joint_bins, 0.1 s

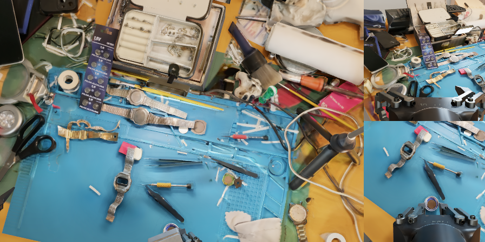R joints 22 59 -87 125 124 -19 61, 302 1 26, 24 20 -95, 65 -76 0, 27. L joints 108 -79 -73 -135 -14 34 45, 306 324 124, 79 -24 -57, -29 -96 0, 103. Camera 355 0 770, 21 7 -98, 34 -94 0

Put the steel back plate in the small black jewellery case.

128 128 128 128 128 128 128 81 128 128 128 128 128 128 128 255
